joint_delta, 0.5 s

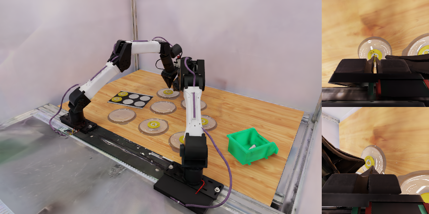R joints 33 149 122 -10 -8 41, 530 104 46, 58 56 -59, 16 -79 -60, 0. L joints -16 149 142 -59 -1 -2, 540 150 55, 38 -9 -92, -24 -97 0, 4. Camera -532 -560 621, 71 51 -49, 59 -81 0

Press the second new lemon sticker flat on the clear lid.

R501529503479510500501 L500507501499500500496
